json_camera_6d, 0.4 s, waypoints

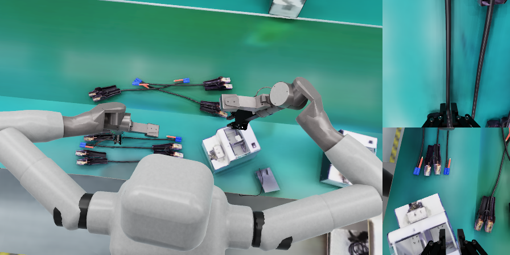R 132 -20 1059, -51 27 81, -2 -95 30, 17. L -284 36 1245, -18 26 95, -5 96 -27, 7. Camera 1217, 1 -31 -95
{"right": {"position": [0.132, -0.020, 1.059], "rotation": [-0.857, -0.135, -0.497, -0.023, -0.954, 0.299], "gripper": 0.017}, "left": {"position": [-0.284, 0.036, 1.245], "rotation": [0.982, 0.093, 0.164, -0.047, 0.962, -0.269], "gripper": 0.007}}

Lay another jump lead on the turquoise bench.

{"right": {"position": [0.131, -0.020, 1.058], "rotation": [-0.859, -0.130, -0.495, -0.023, -0.957, 0.291], "gripper": 0.019}, "left": {"position": [-0.285, 0.034, 1.245], "rotation": [0.982, 0.102, 0.157, -0.057, 0.963, -0.264], "gripper": 0.018}}
